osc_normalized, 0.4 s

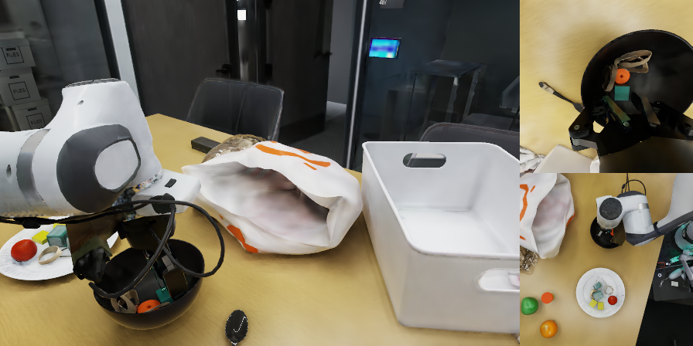R 429 -42 28, 5 -14 -99, 59 81 -8, 51. Camera 109 -335 447, 82 34 -45, 37 -93 -3

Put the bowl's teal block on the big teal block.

[0.001, -0.001, 0.000, 0.013, 0.013, -0.004, 0.74]
